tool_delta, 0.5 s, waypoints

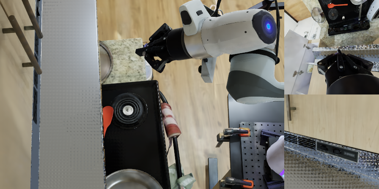R -2 903 511, -72 67 20, -23 5 -97, 0. Camera 1781, 0 92 40, 100 0 0

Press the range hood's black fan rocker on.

R336475539497461505499
